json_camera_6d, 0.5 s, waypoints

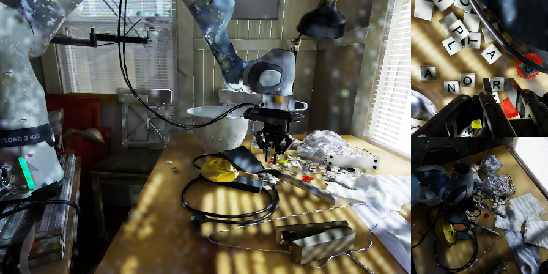R 223 75 826, -1 96 27, -76 -18 62, 26. Camera 315, 1 -96 -27
{"arm": {"position": [0.223, 0.075, 0.826], "rotation": [-0.648, 0.202, -0.735, -0.762, -0.183, 0.621], "gripper": 0.026}}

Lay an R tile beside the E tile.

{"arm": {"position": [0.221, 0.087, 0.830], "rotation": [-0.655, 0.194, -0.730, -0.756, -0.177, 0.630], "gripper": 0.026}}
